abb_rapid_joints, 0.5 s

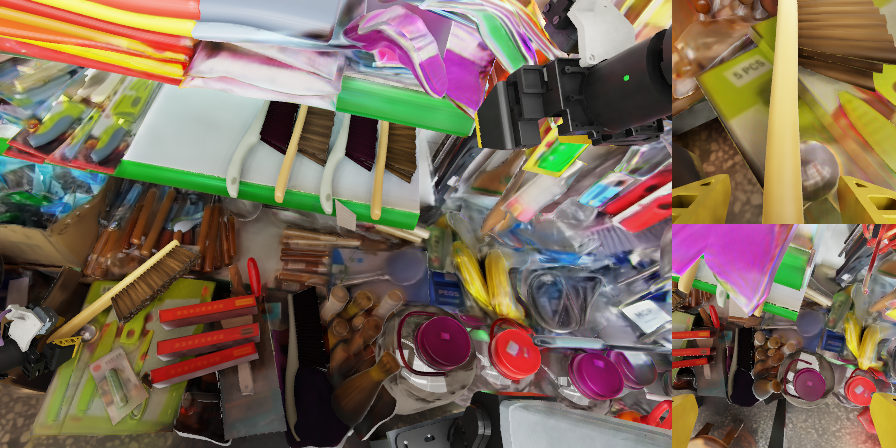R joints -13 76 98 -84 -7 -10, 270 -275 311, 48 1 -88, -2 -100 -3, 93. L joints 47 182 111 -28 52 102, 363 428 -277, 51 -61 -61, -77 -64 0, 55. Camera 49 16 537, 51 -23 -83, -22 -97 13
T_ROB_R: MoveAbsJ [-13.5,76.2,98.0,-83.9,-7.0,-10.1], vmax, fine, tool0;
T_ROB_R: g_MoveTo 93.0;
T_ROB_L: MoveAbsJ [46.9,182.1,110.9,-28.3,51.9,101.8], vmax, fine, tool0;
T_ROB_L: g_MoveTo 55.3;

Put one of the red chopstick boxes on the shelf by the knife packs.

T_ROB_L: MoveAbsJ [46.2,166.0,96.8,-31.2,49.5,103.7], vmax, fine, tool0;
T_ROB_L: g_MoveTo 56.2;
